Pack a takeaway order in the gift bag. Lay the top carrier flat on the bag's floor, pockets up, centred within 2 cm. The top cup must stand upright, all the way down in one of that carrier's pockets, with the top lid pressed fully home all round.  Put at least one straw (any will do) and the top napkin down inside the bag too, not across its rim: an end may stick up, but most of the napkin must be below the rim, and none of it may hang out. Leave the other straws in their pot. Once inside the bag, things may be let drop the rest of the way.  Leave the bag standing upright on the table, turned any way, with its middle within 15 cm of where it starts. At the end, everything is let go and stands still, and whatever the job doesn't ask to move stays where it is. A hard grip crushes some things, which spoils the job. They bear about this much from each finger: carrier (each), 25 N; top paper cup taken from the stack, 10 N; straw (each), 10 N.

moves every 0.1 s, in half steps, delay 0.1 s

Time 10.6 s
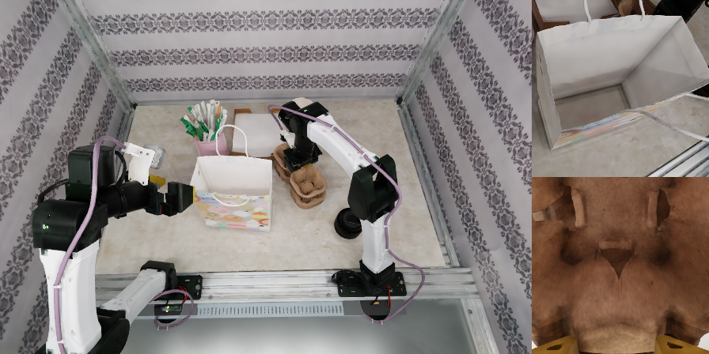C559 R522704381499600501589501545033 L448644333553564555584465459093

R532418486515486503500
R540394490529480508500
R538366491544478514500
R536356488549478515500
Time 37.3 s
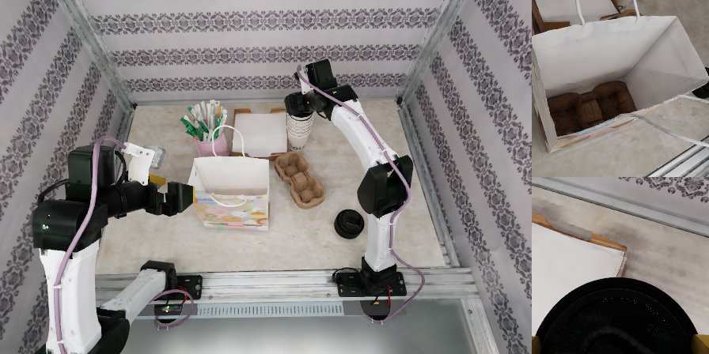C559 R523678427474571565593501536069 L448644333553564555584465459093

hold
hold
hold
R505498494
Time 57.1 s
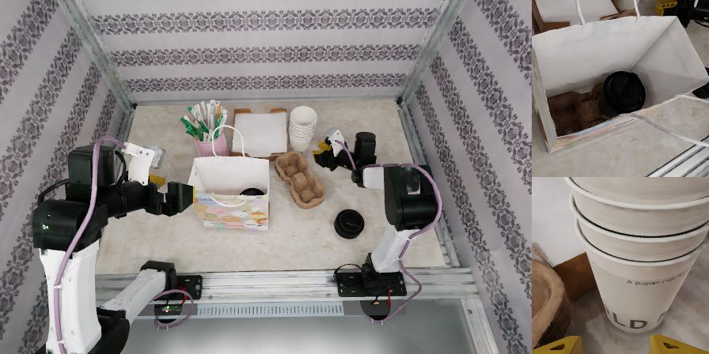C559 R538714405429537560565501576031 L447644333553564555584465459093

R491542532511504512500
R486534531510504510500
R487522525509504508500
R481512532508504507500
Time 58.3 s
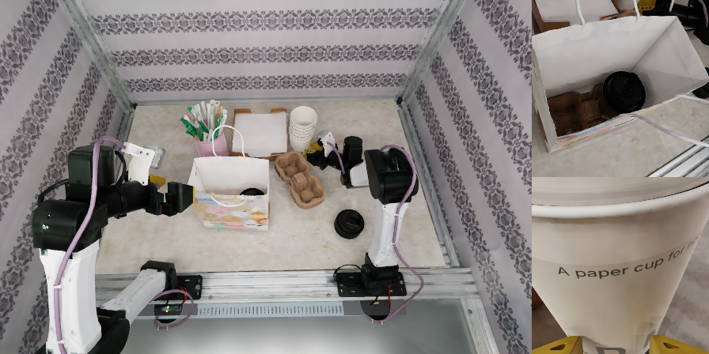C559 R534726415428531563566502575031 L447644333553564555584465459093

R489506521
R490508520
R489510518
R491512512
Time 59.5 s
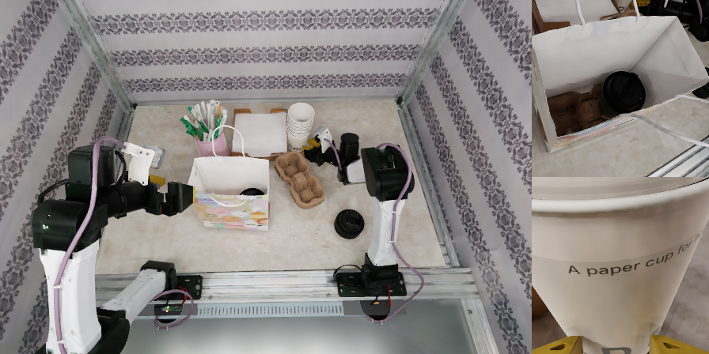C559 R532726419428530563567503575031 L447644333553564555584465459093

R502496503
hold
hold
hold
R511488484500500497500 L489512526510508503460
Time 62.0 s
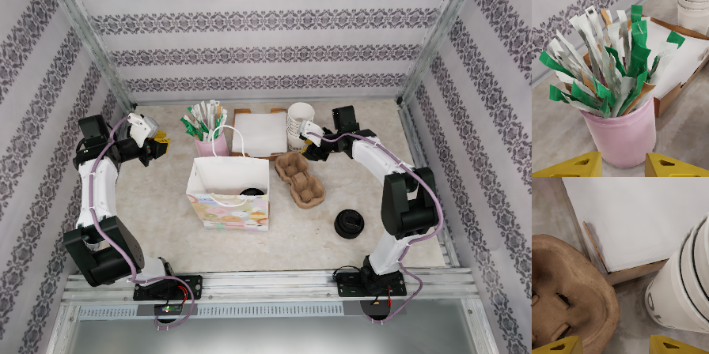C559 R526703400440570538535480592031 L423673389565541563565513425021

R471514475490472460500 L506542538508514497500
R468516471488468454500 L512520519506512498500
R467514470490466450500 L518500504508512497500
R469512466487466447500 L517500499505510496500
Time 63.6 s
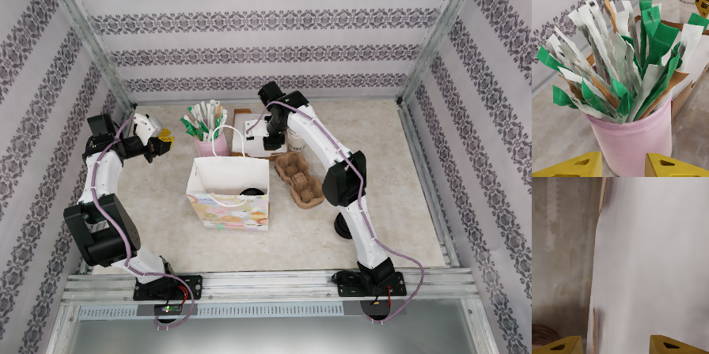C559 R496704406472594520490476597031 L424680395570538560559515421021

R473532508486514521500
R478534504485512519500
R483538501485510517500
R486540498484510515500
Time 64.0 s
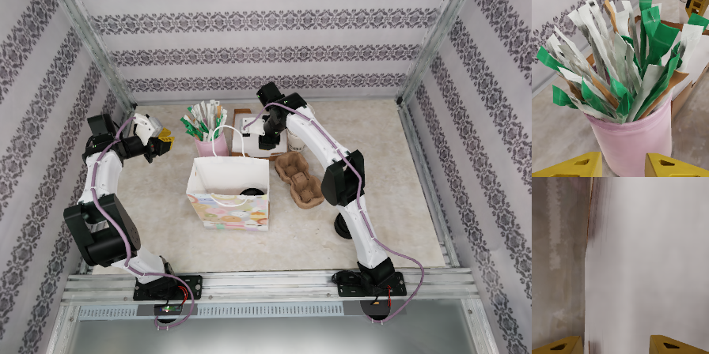C559 R491706408464591520500478598031 L424680395570538560559515421021

R489540498484508512500
R491534502487508512500
R494536502487508512500
R496538501486508511500
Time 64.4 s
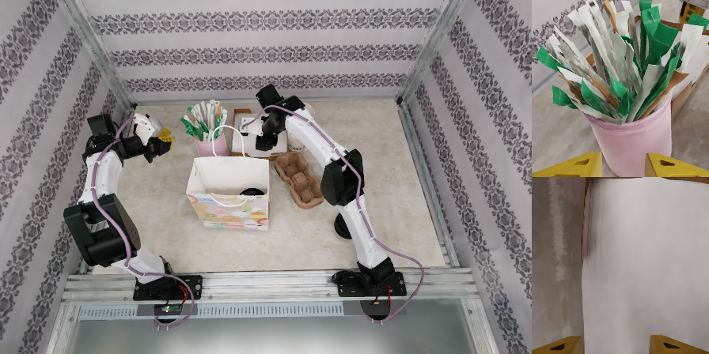C559 R489708409461590520505480598031 L424680395570538560559515421021

R499532498486506508500
R500526497488504507500
R504524495489502506500
R505522494490500503500
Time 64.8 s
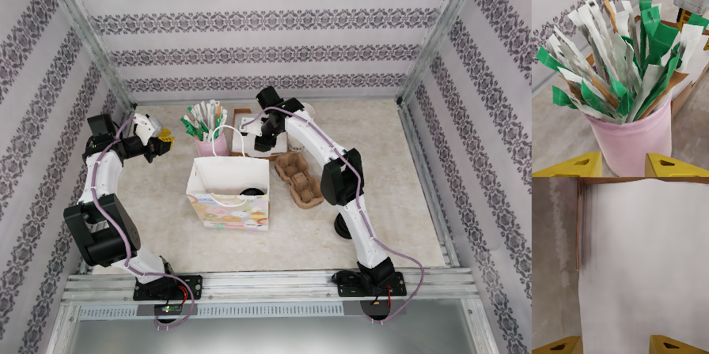C559 R488710410458589520509482598031 L424680395570538560559515421021

R507522492490500503500
R507522492490500503500
R507522492491500502500
R505516494493500500500
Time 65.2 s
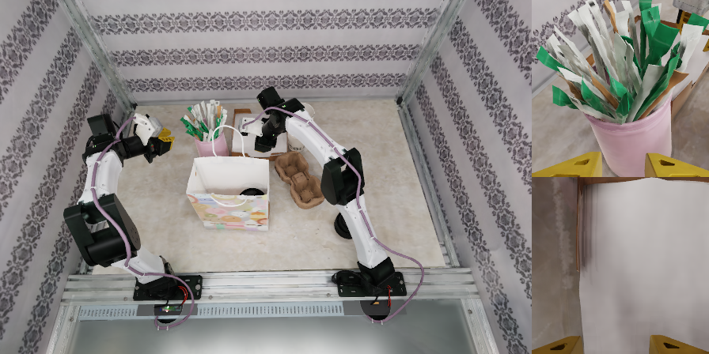C559 R488711410457589518509484598031 L424680395570538560559515421021

R499506496
hold
hold
hold
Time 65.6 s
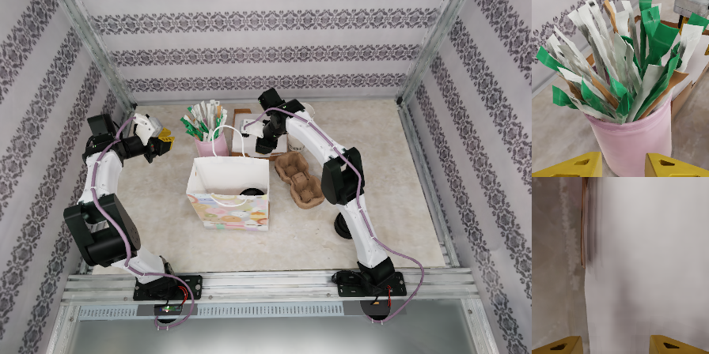C559 R488713409457589516509487599031 L424680395570538560559515421021

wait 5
R500496500
R503496500
hold
hold
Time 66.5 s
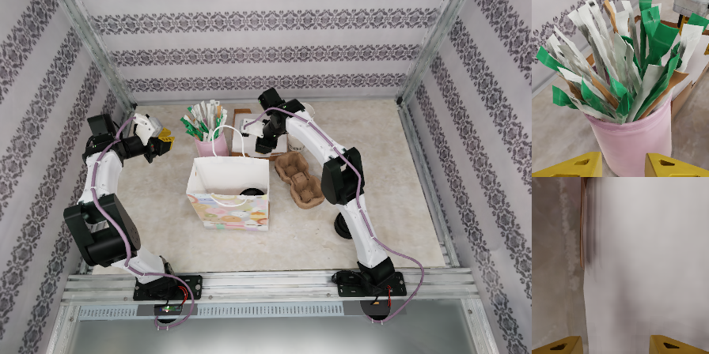C559 R488713410457589516509487599031 L424680395570538560559515421021

hold
hold
hold
R498516507500504500500 L508510517500496500500
R495534514500508500500 L518518534503494500500
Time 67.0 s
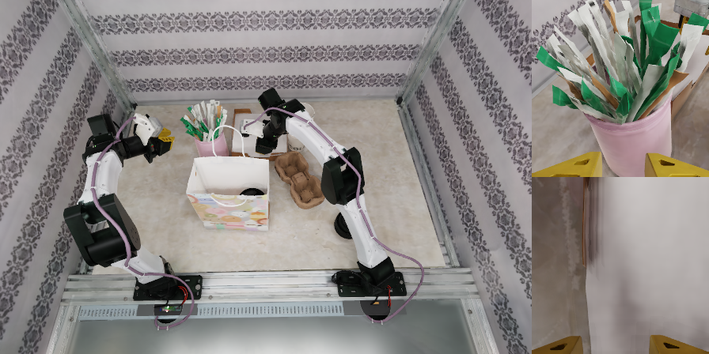C559 R489713409457589515509487599031 L424680395570538560559516421021

R495542514502508499500 L529526541
R495548514503508500500 L524526542
R500542510502506499500 L512520536499494498500
R501536512504506499500 L509516531499494498500
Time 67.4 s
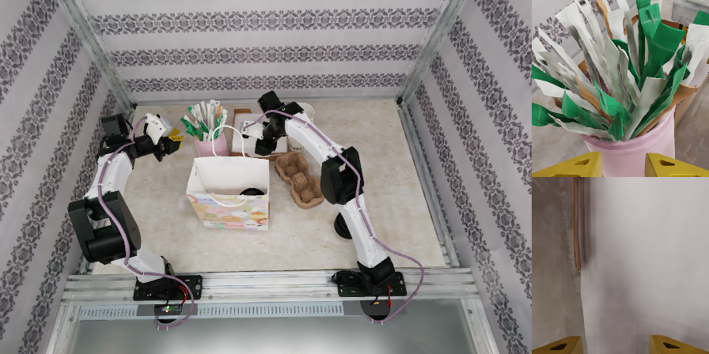C559 R488717410457589515512489599031 L430684399570538560559517421021

R498526514506504501500 L509514526
R501530512504504499500 L511512524
R501520512504502499500 L506512518
R502518509 L504512515496496498500
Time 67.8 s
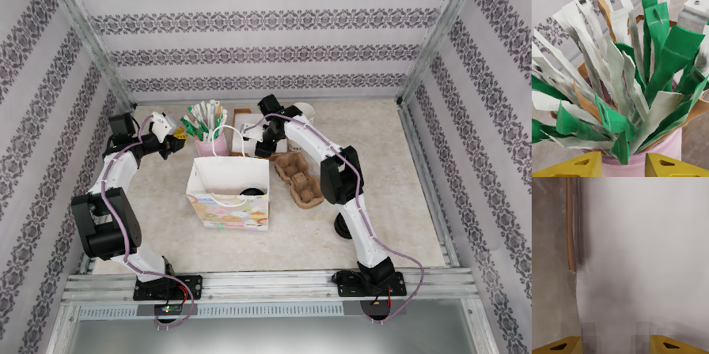C559 R488720410457589516513489599031 L432685402570538561559517421021

R502518506 L505512514
R502518506 L508514514
R504518505 L511516514496500498500
R504518505 L507514512
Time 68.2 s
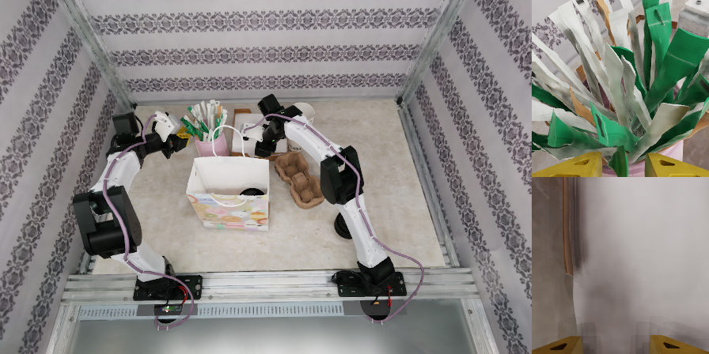C559 R488720411457589516513488598031 L434686403570538560559516421021

R504516505 L500512510
R501508504 L497506510
R501504504 L496504508
L496504508
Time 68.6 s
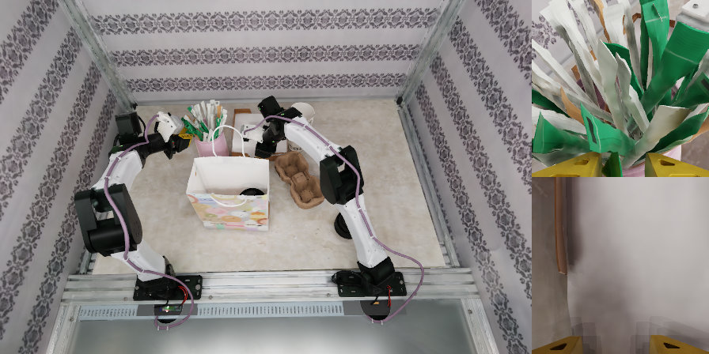C559 R488722411458589517513487598031 L435688404571538560559516420021

L496504508
L498504507
L496502505
L498498504
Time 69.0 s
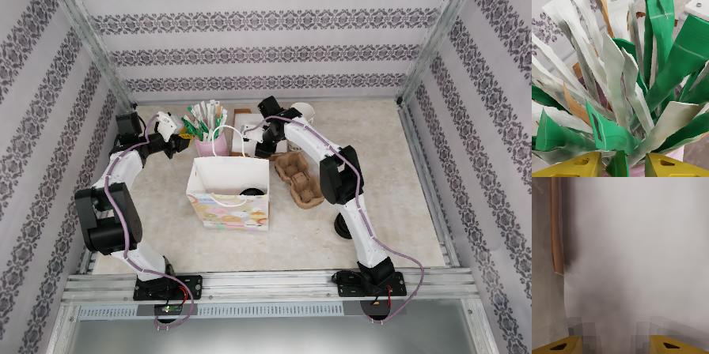C559 R488722411458589518514487598031 L435688404570538560559515421021

L500496503
L498496501
hold
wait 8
R499500498500500500476 L498498501500500500486
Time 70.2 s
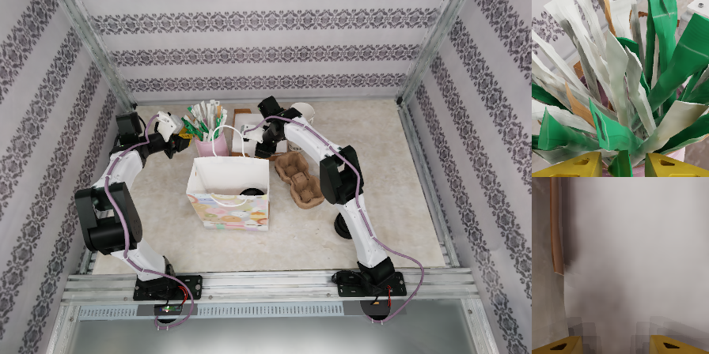C559 R488722411458589518514487598031 L434689404570538560560514421021

R499500498500500500476 L500498500500500500486
R500500500500500500490 L501496502500500500495
L501498502
hold
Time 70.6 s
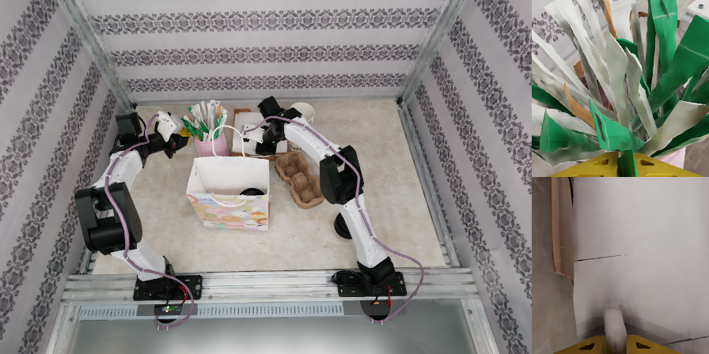C559 R488723411458589517514487598009 L434688405570538560560515421005

hold
hold
hold
hold
hold
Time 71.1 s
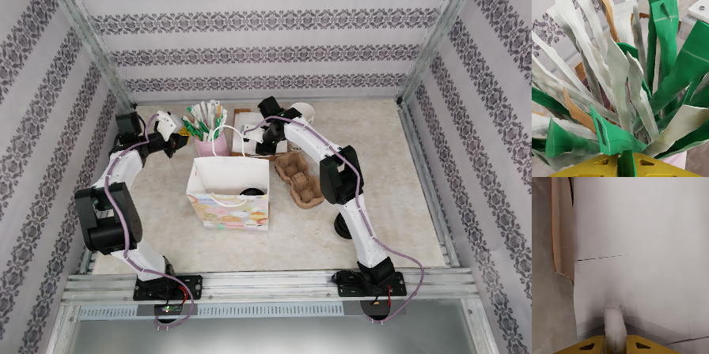C559 R488723411458589517514487598009 L434688405570538560560515421005

hold
hold
hold
hold
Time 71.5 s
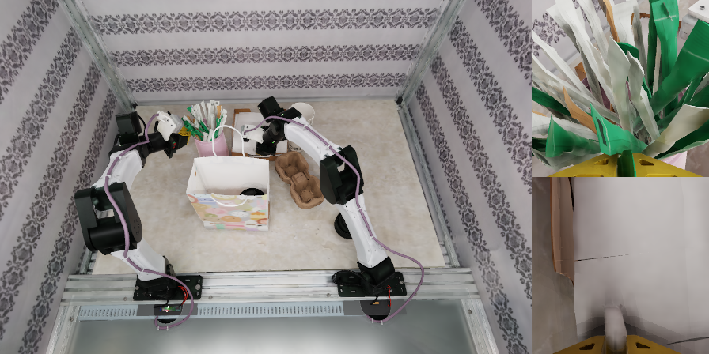C559 R488723411458589517514487598009 L434688405570538560560515421005

hold
hold
hold
hold
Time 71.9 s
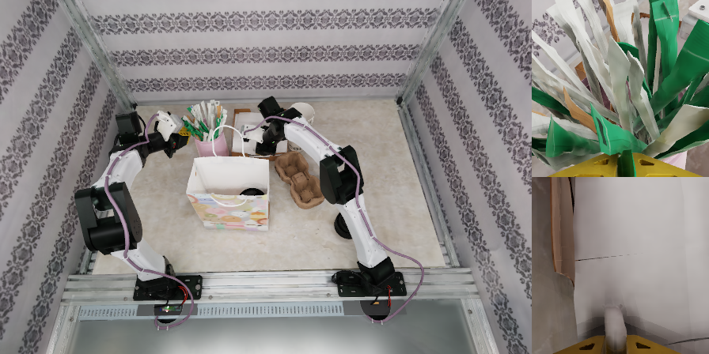C559 R488723411458589517514487598009 L434688405570538560560515421005

hold
hold
hold
hold
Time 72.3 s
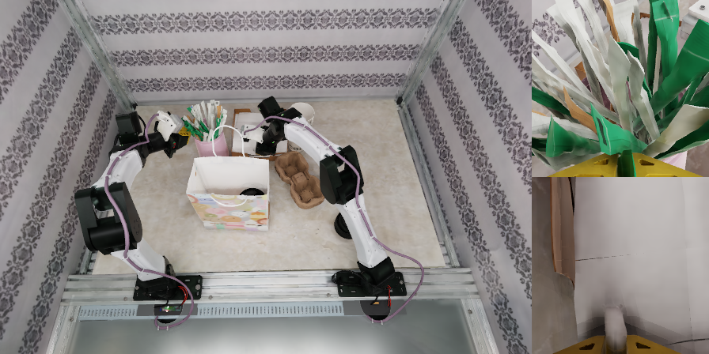C559 R488723411458589517514487598009 L434688405570538560560515421005

hold
hold
hold
hold
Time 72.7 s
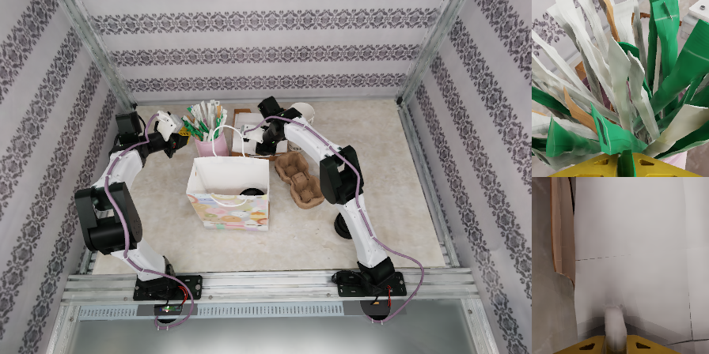C559 R488723411458589517514487598009 L434688405570538560560515421005

hold
hold
hold
hold
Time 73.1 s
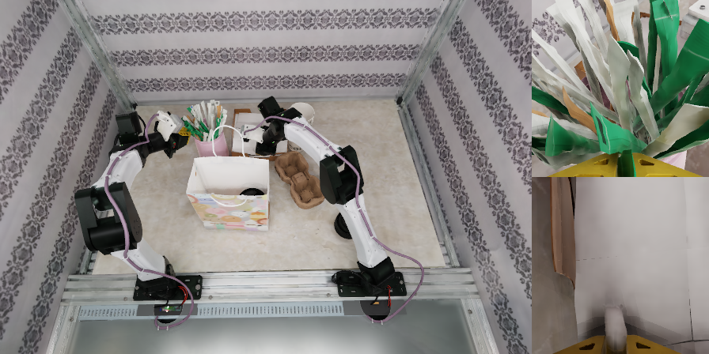C559 R488723411458589517514487598009 L434688405570538560560514421005

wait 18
R500484500 L498484491
R500468500 L495470484496500498500
R500452500 L491446474
R502444499 L487424467
R508436494505500496500 L484400457
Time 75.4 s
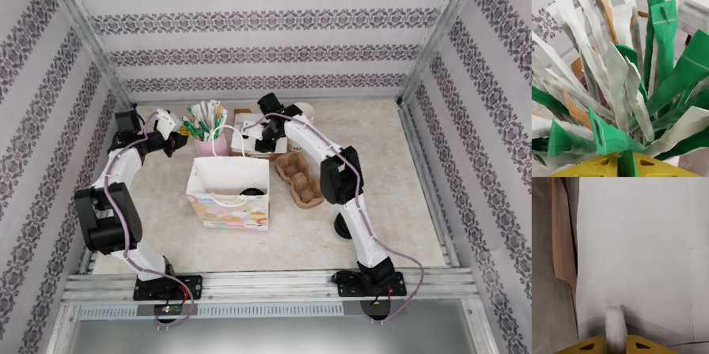C559 R487717412457588519514485598008 L435686404570540558560510421005

R513434490509500496500 L480384450506502501500
R520412490520500493500 L476378445506504501500
R524372495532500496500 L476384443504504499500
R525330493546500498500 L478392439
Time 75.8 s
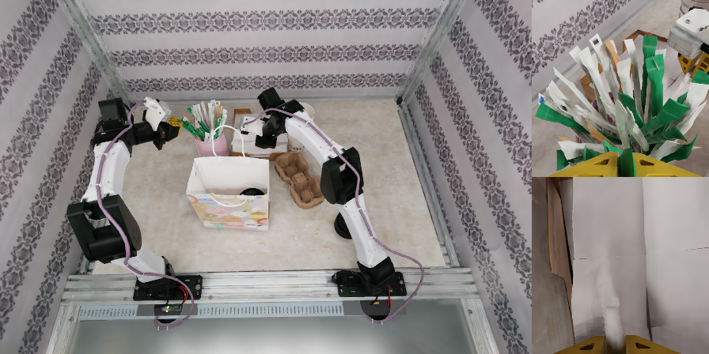C559 R489712413459588523515482597008 L431670400570540560561512421005

R518348491541498501500 L487428447
R518344497548496501500 L489428446
R518348504554496499500 L489420443
R521338504560498497500 L482398441
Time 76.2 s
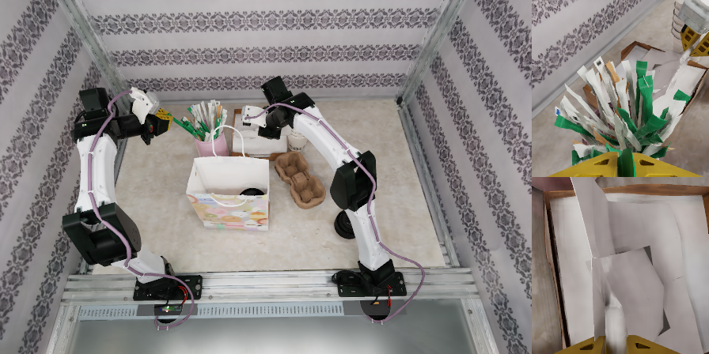C559 R492694412460584537515466593008 L429659396570541559561510421005

R518314504567498499500 L481390442503502498500
R510342503554498502500 L490434454
R510336503557498502500 L490450460494502492500
R508334501558498501500 L494446456492490489500
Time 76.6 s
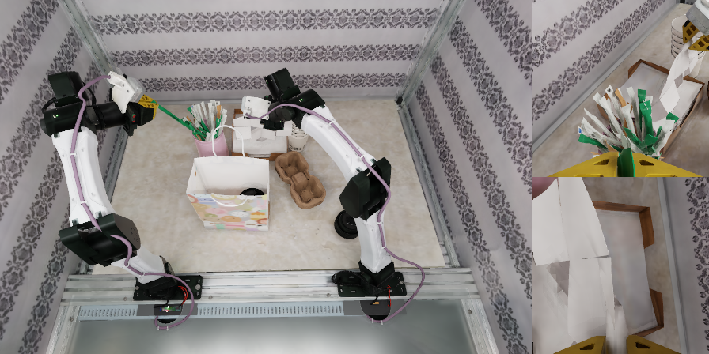C559 R494676412460574554512446583008 L426641390569539562561516422005

R506310498566498500500 L494416449497480490500
R505330496557498502500 L499428453500482493500
R506356495545500506500 L500450460501486494500
R506342495549500505500 L504438449498474494500
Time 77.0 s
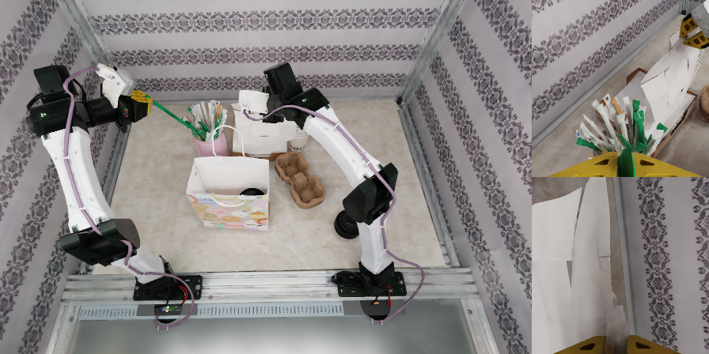C559 R493663413461564566509431572008 L426632386567537564565512425005

R504316492558500504500 L507418440494460489500
R502328489552500506500 L506424445498464491500
R499316486558500506500 L515408431501460492500
R503316485560502502500 L523408425500454490500
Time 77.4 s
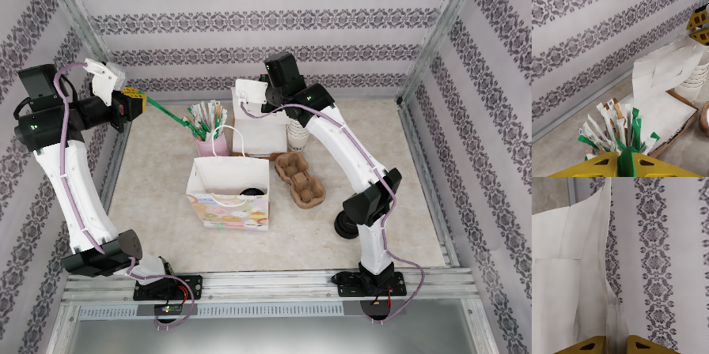C559 R492650413460553575508421561008 L426624380559536572575508434005

R508340487551502504500 L513434448498462491500
R508382491538502504500 L512450440496460491500
R507446500520504500500 L513468438493458490500
R506468501513504500500 L519470433493456490500
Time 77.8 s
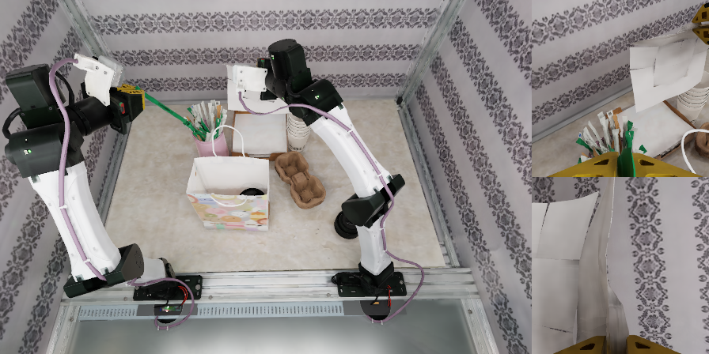C559 R492631412459536584508410543008 L432611370548534581585505447005

R504468499511502502500 L519470420495458494500
R502468499512502503500 L515472413496458495500
R502468499511502504500 L506482425496462498500
R500470497509502506500 L508496434494478499500
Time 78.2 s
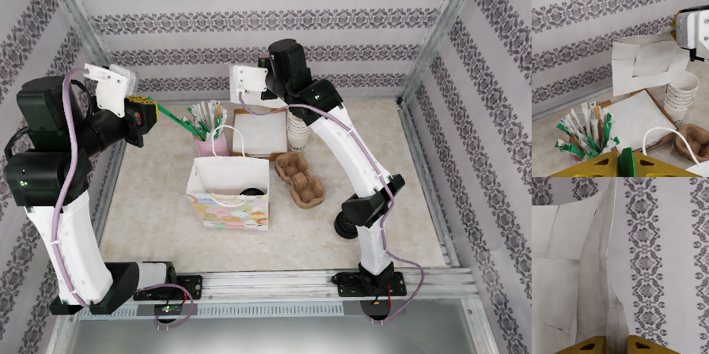C559 R493630412461536585507409541008 L442607358542536583589500455005

R500476497506500505500 L506506445496490501500
R502480496505500504500 L508510451497500502500
R502484496 L504502462
R504486495 L505500466501502502500
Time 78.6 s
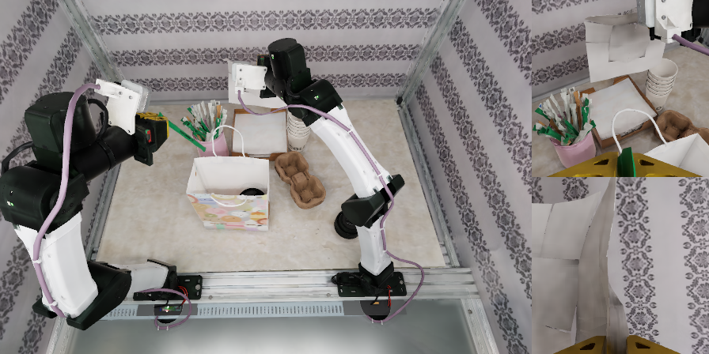C559 R492628412461533586508408539008 L448608350544540581588499453005

R504490495 L504500472503504500500
R504490495 L502498473504504502500
R504492495 L501494474506504501500
R504492495 L500496477506504501500
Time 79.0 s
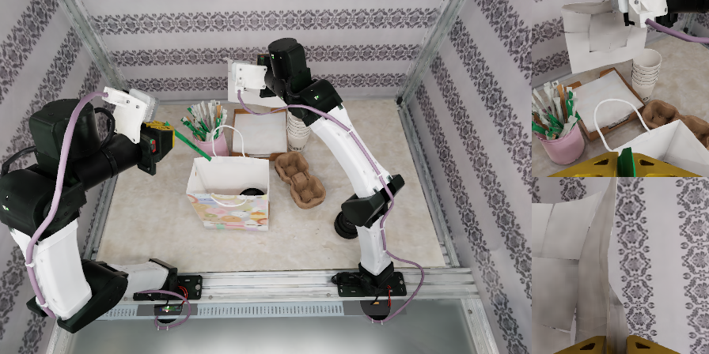C559 R492628412461532586508408538008 L452610345549542576585499447005

R504492495 L495494481506502501500
R504492495 L498494481507502500500
R504492495 L499494483506502501500
R504492495 L499494483506502498500
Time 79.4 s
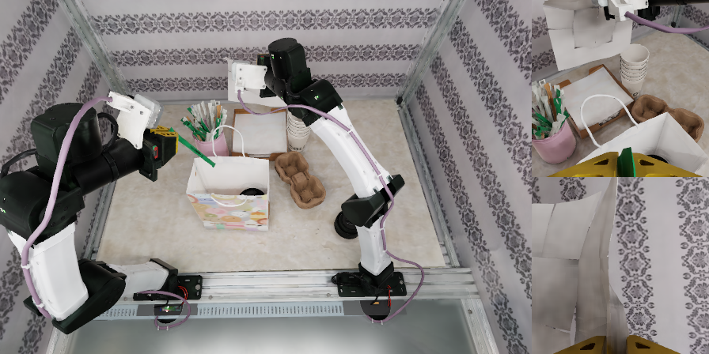C559 R492628412461532586508408538008 L454610342553543573582499442005

R502494496 L493494490504498499500
L488492494506494498500
L488492497507494500500
L488492497507494500500
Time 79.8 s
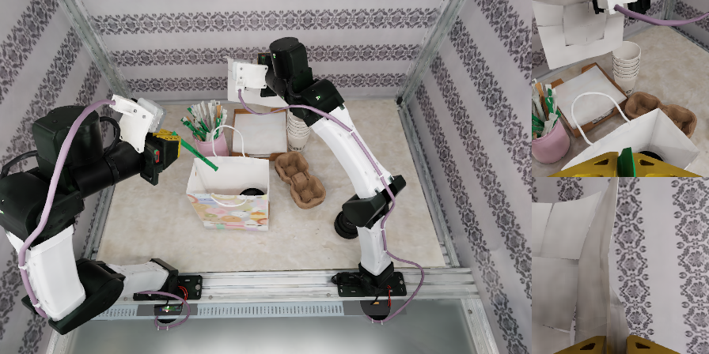C559 R493627412460531586509408538008 L455611341555544571580498440005

L486490498507494500500
L486490498507494500500
L487492500506494498500
R500504500 L491494502506496498500
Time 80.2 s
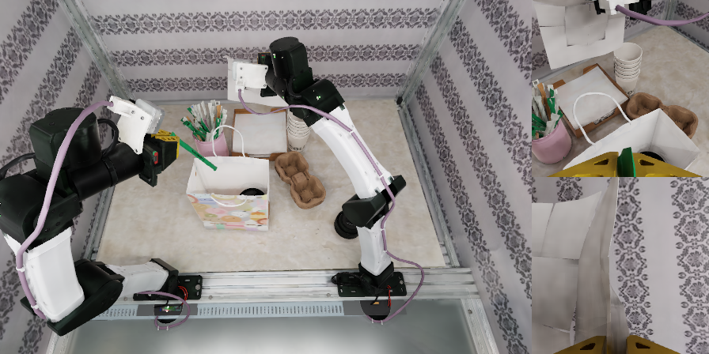C559 R493626412460531586509408537008 L455610340554543572580499441005

R500504500 L496494505
R500504500 L502490509
R500504500 L503488510
R500504500 L502492509
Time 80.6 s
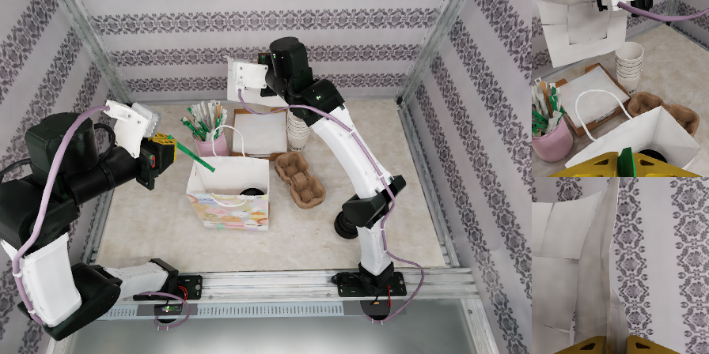C559 R493626412460531586509408537008 L453611339554543573581499441005

R500504500 L502494506
R500504500 L502498503
R500504500
R500504500
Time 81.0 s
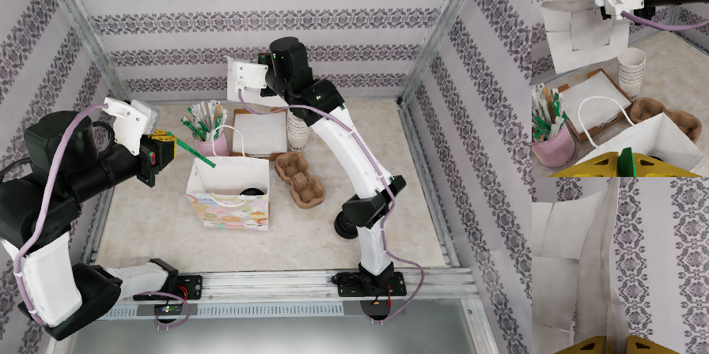C559 R493626412460531586509408537008 L453610340553541574581500442005

R500504500
R500504500
R500504500
R500504500
R500504500
R500504500
hold
R500504500
R500504500
R500504500
L504526509
R500504500 L509550518500502497500
R500504500 L505572524498502497500
L504564522499502496500
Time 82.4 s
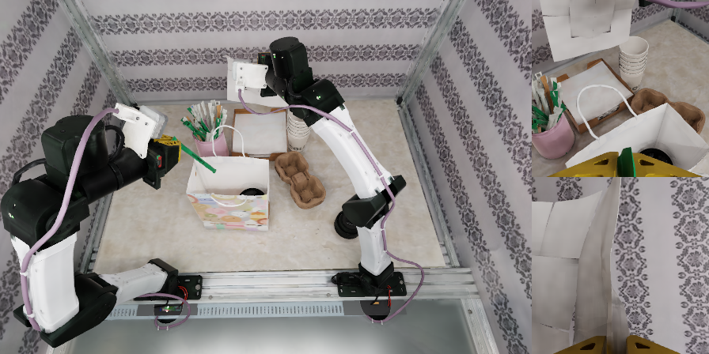C559 R493626412460531586509408537008 L453618342551545573582499443005

L508544517504504495500
L511548514502506496500
L509556516499504498500
L508554514
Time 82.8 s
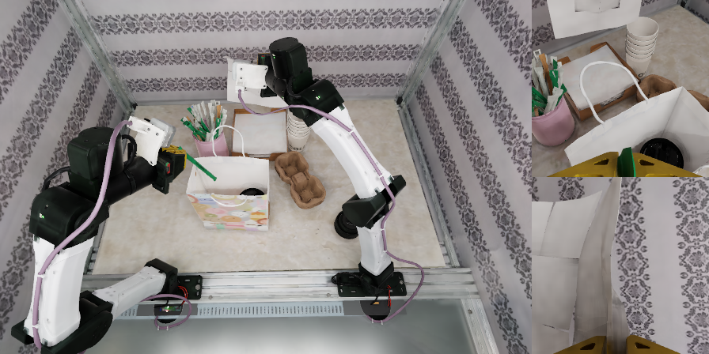C559 R493627412460532586509408538008 L452630345549548573584497445005

L507558515497504500500
L505564516499504498500
L505556514499504498500
L507560512496506498500
